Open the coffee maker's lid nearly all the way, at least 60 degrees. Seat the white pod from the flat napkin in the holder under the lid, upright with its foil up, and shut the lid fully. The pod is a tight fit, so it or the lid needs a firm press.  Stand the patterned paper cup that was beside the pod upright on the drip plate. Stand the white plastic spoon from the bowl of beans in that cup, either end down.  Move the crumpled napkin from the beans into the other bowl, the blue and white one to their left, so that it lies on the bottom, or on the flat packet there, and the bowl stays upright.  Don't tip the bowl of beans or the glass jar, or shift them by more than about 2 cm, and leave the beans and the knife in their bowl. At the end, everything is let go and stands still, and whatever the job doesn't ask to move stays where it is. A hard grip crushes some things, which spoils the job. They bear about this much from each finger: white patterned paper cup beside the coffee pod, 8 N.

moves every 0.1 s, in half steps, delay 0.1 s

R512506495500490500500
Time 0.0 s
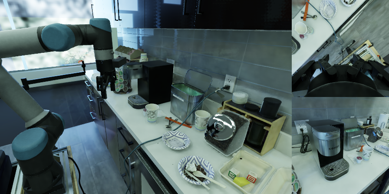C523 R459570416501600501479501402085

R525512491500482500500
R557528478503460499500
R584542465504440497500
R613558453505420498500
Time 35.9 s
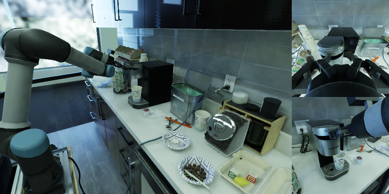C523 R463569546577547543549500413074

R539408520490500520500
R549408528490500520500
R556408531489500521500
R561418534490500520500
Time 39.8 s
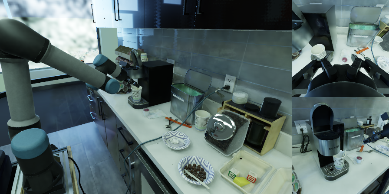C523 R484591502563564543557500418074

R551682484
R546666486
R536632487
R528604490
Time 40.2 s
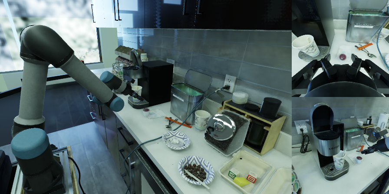C523 R490613500563564543557500418074

R518568491
R512542495
R506522497
R504512497
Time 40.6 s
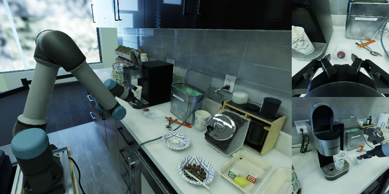C523 R493623499563564543557500418074

R501506498
R501504498
hold
hold
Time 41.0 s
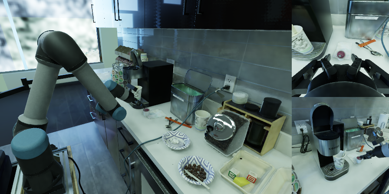C523 R493624499563564543557500418074

R507514504
R516528508
R526542516
R532552521
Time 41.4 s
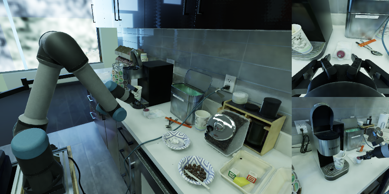C523 R494626499563564543557499418074

R535554523
R534552525
R534548522
R532542521
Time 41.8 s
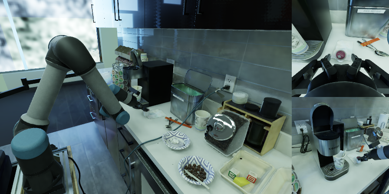C523 R498632501563565543557499418074

R523528516
R516518513
R510508507500500500460
R504502505500500500460
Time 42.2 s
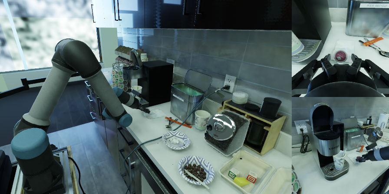C523 R500637503563565543557499418074

R503498504500500500460
R501498503
R501498503500500500464
R502498501500500500478
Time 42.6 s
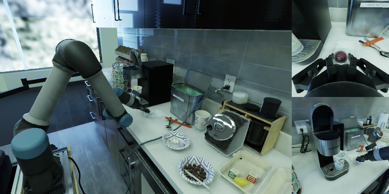C523 R501637504563565543557499418049

R500498500500500500483
R500498500500500500483
R500476500500500500483
R500454500
R492412503
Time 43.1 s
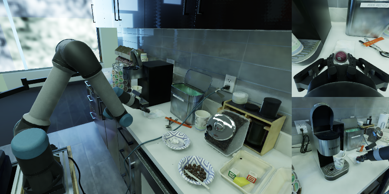C523 R501636504563565543557499418047

R487378504
R463344510
R442318515
R423302518
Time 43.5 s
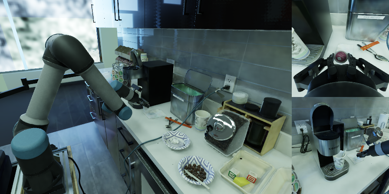C523 R499624504563565543557499418047

R411292519
R405290527
R399290533
R396296552
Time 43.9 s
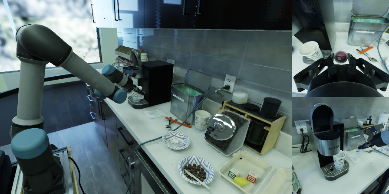C523 R490601507563565543557499418047

R392300568
R391312588
R391320605
R389346627
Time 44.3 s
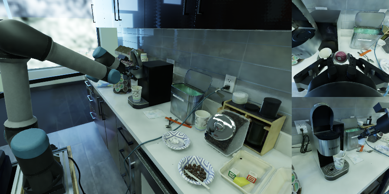C523 R479580513563565543557499418047

R388368645
R397406649
R407438648
R425464623
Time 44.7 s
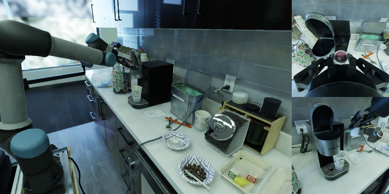C523 R465561531563565543557499418047

R441482600
R460492567
R476498542
R486500522
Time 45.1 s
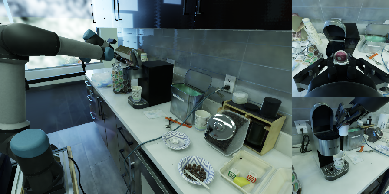C523 R458558544563565543557499418047

R492500511
R497502505
hold
hold
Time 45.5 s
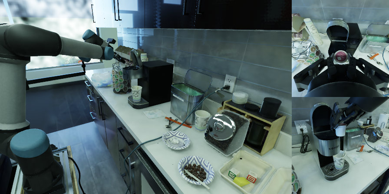C523 R456558547563565543557499418047

R502500496
R503500495
R502500496
R502500496
R502498496
R502496496
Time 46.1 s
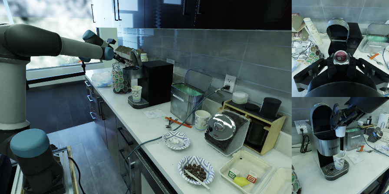C523 R456558547563565543557499418047

R501496498
R501496498
hold
hold
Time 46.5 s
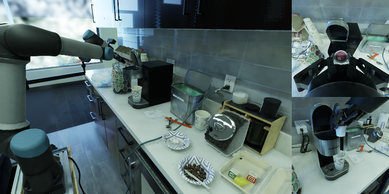C523 R457558546563565543557499418047

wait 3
R514500512
R530502525
R557502546
R581506565
R587510570
